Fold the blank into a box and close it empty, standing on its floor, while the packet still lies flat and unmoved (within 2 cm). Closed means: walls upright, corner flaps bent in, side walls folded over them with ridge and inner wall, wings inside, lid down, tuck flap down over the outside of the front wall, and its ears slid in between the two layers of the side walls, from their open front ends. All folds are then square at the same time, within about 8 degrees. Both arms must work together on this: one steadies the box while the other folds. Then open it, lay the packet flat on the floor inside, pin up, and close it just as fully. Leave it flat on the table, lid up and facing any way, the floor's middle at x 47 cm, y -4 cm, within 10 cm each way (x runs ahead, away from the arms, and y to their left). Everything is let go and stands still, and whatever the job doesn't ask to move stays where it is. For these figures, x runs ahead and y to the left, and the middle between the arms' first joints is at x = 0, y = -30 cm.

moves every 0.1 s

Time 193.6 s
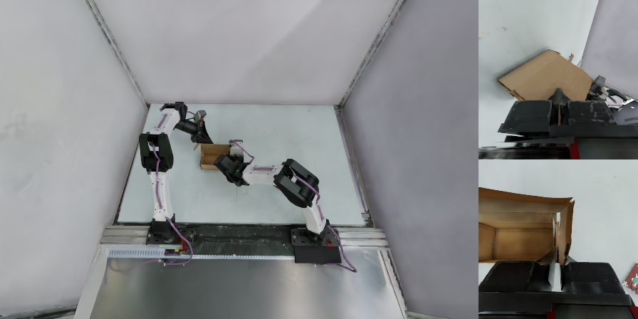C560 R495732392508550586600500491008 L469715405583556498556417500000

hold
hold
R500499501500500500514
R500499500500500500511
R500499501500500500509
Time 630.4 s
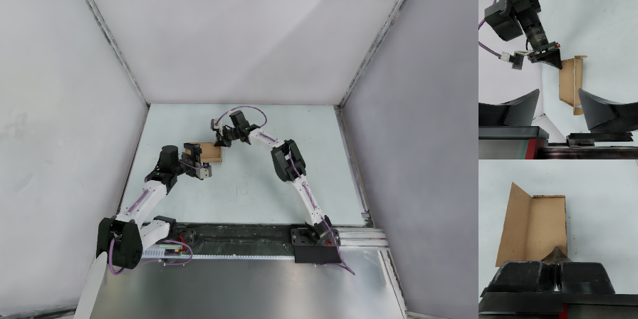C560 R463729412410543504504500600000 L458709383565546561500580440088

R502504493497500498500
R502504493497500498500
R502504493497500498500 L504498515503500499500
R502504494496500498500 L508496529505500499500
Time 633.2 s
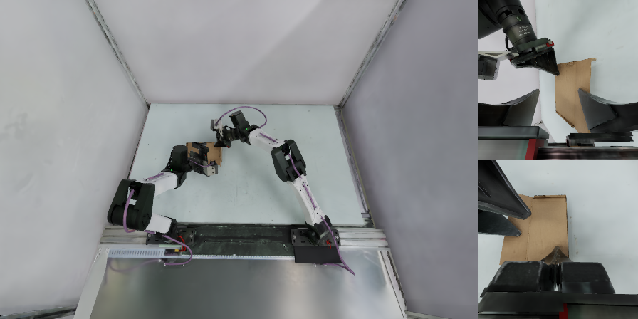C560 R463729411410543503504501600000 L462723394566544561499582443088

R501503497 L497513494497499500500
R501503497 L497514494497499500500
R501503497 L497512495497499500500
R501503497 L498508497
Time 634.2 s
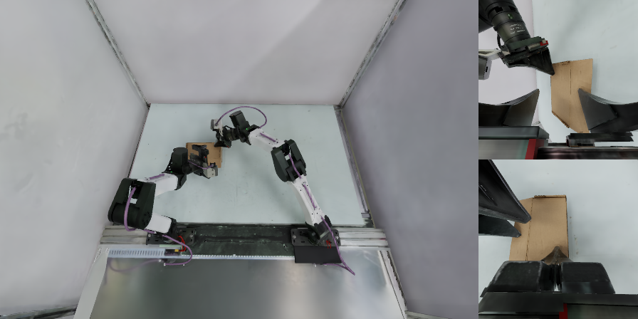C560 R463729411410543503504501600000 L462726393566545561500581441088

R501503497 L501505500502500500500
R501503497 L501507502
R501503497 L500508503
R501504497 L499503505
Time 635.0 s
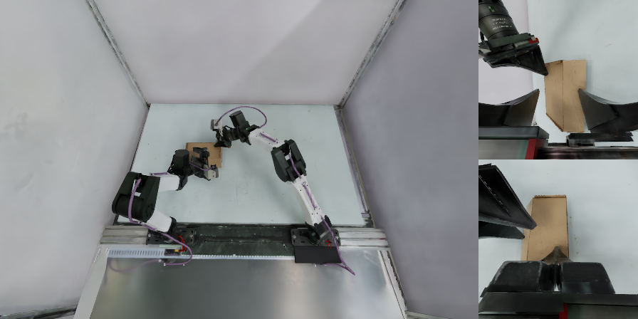C560 R463729411410543503504501600000 L462732392565546560499579439088

R501503497 L501496505
R501503498 L501494505
R501503497 L501493504
R501503497 L501493504
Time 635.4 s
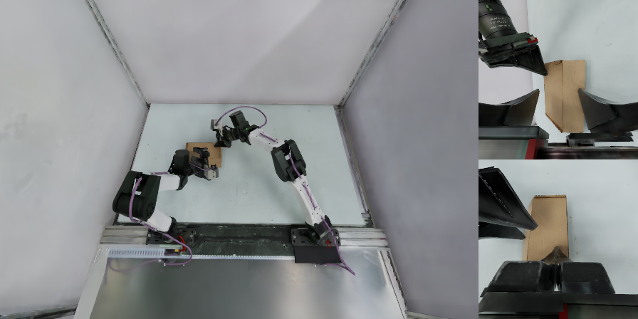C560 R463729411410543503504501600000 L462732393565546560499580439088

R501503497 L500494504
R501503497 L500494504
R501504497 L501494503
R501503497 L501495503
R501503497 L501495503
R501503497 L501495503
R501503497 L501496502
R501503498 L501496502
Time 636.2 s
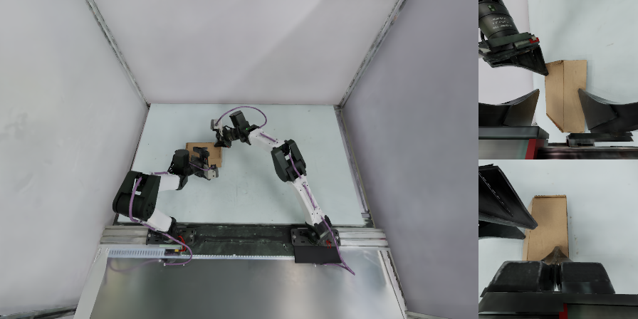C560 R463729411410543503504501600000 L462732393566546560499580440088

R501503497 L501497502
R501503497 L501497502
R501503497 L500498501
R501503497
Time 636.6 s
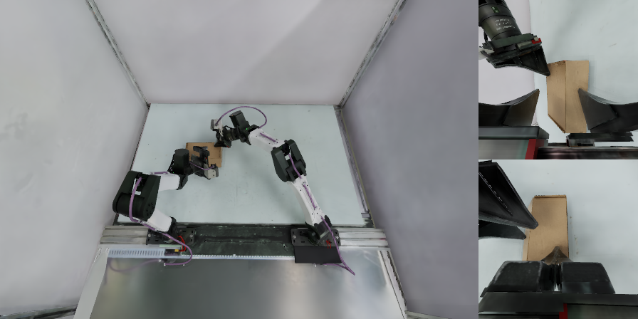C560 R463729411410543503504501600000 L462731394566545560499581441088

R501503498
R501503497
R501503497 L500501503
R501503497 L500502506
R501503497 L500502506
R501503498 L500504507
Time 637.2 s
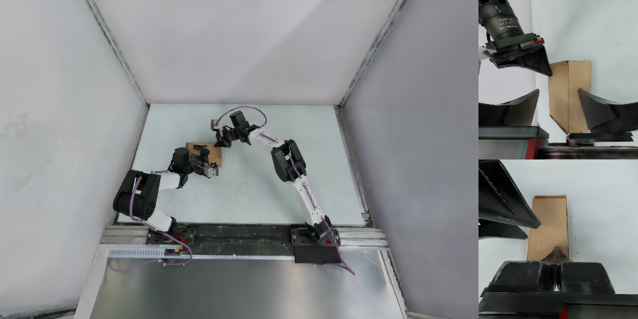C560 R463729411410543503504501600000 L462730395566544561500581441088

R501503498 L499506507
R501503497 L500505506
R501503497 L499504507
R501503498 L500503508
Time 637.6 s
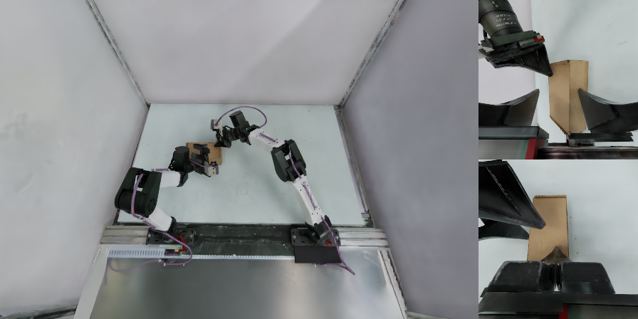C560 R463729411410543503504501600000 L462731397566544561500581441088

R501503497 L500503507
R501503497 L500504504
R501503498 L499504501
R501503498 L499504501
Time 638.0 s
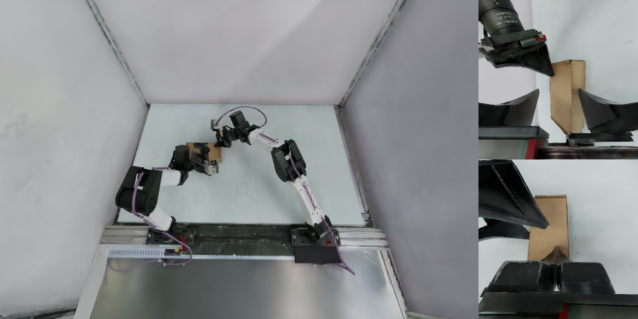C560 R463729411410543503504501600000 L462731398566544561500581441088

R501503498 L499504501
R501503498 L499504501
R501503498 L499504501
R501503498 L499504501
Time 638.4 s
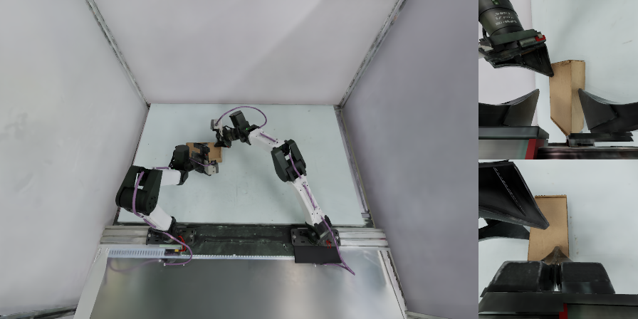C560 R463729411410543503504501600000 L462731398567544560500581441088

R501503498 L499503501
R501503498 L499502501
R501503498
R501503498
R501503498
R501503498 L498508476494500502500
R501503498 L497516452488502503500
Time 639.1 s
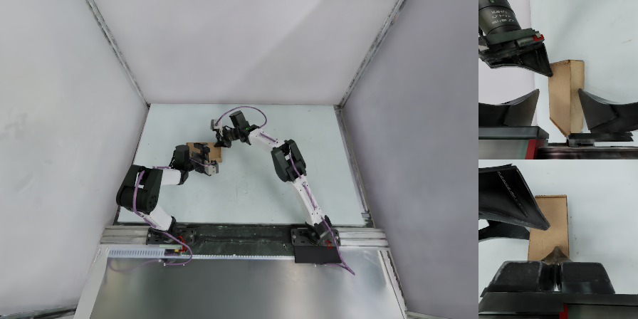C560 R463729411410543503504501600000 L462732397566546560499580440088

R502505496497500498500 L485488445493499498500
R504507494496500497500 L474457446500497492500
R504498493495500496500 L463448469504486478500
R504489493494500495500 L457459486503477466500
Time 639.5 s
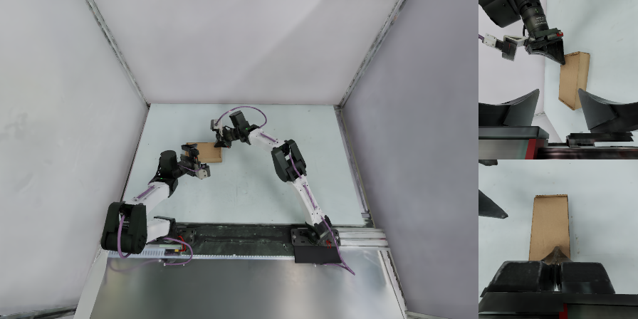C560 R463729411410543503504502600000 L454716389564537568507585448088

R503473494494500496500 L458495489494474458500
R502457497497500497500 L460508491491473453500
R501437505504499503540 L459501492494471452500
R500419515512498508540 L458491495498470452500
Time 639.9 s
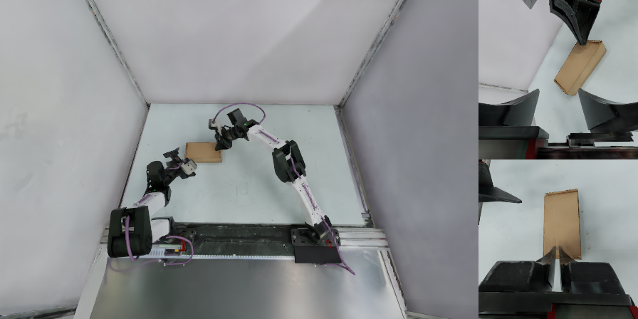C560 R464725405415552495504515599023 L437715388547518586558568455088

R517418512515497510540 L456494496498468453500
R533418507517496512540 L454500495496467452500
R552431500517496512540 L454504494495465452500
R566443501517496512532 L453506493495464452500
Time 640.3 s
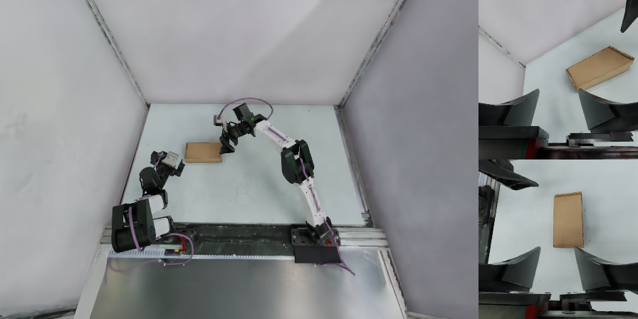C560 R475714400415552494503515599081 L421714389520507598591535479088

R570456506515499511511 L457502494498468459500
R568466509514501510505 L459499495499471465500
R543472511513500509500 L474498496500481476500
R520472512513498509500 L486498497501489485500
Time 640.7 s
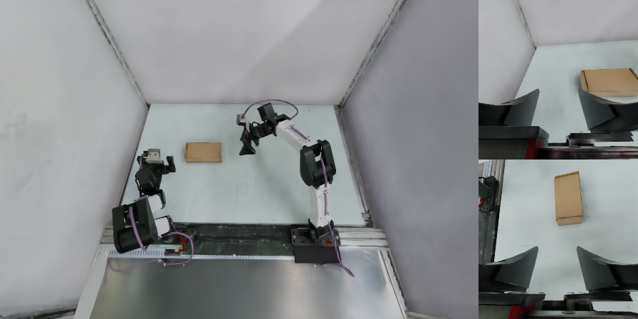C560 R495712399414551498508516598088 L409714389496507600600508504088

R500468515515496509500 L496497498501495492500
R494469512515495509500 L499497498501498495500
R494469512514496509500 L500497498501499496500
R494469513514496509500 L501496499501499497500
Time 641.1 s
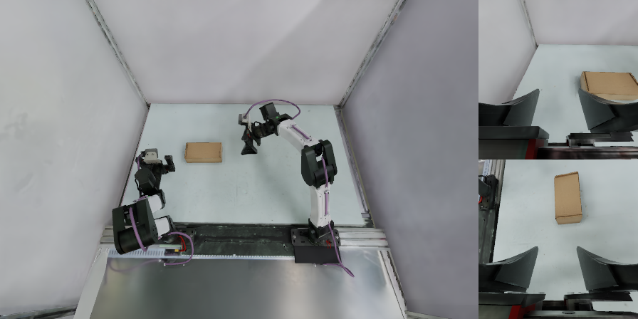C560 R497711399414550498506514599088 L408713389492507599600502508088

R494470513513497508500 L501497499
R495474513512498507500
R497479512510499505500
R498487509506500503500
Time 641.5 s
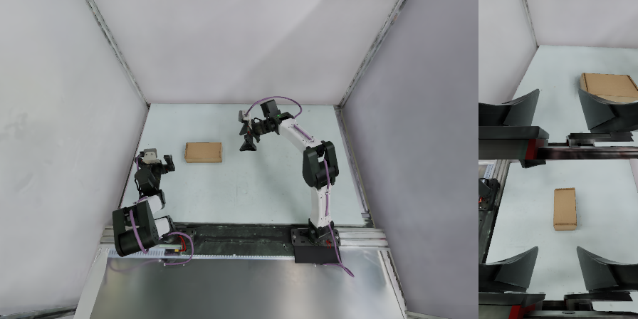C560 R495705401411545500502506600088 L408712389491507599600500509088

R500496505
R501503503
R502505501
R502506500
R502505500
R502505500
R502505500
R501505500
R501505500
R501505500
R501505500
R501505500
R501505500
R501505500
R501505500
R501505500
R501504500
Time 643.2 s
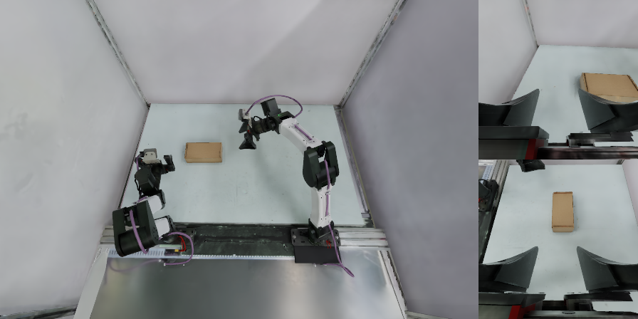C560 R495703402410544501502502600088 L408712389491507599600500509088

R501504500
R501504500
R500503500
R500503500
R500503500
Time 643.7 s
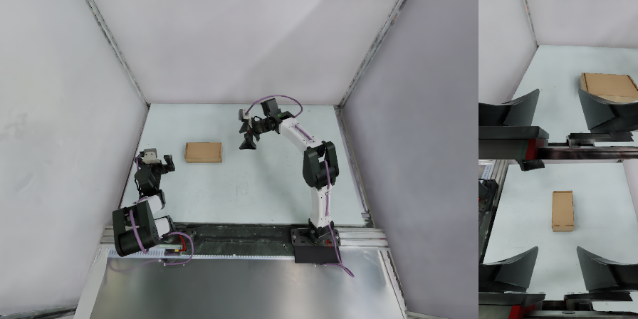C560 R495703402410544501503503600088 L408712389491507599600500509088

R500502500
hold
hold
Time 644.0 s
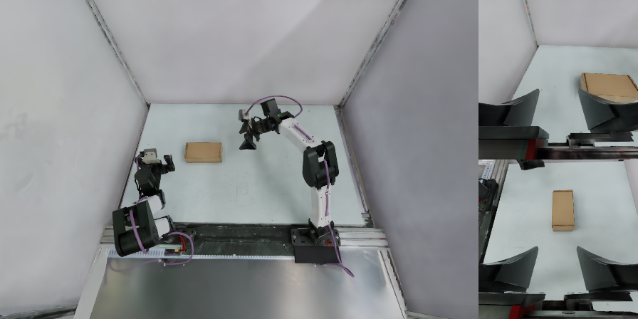C560 R495704402410544501503503600088 L408712389491507599600500509088

done
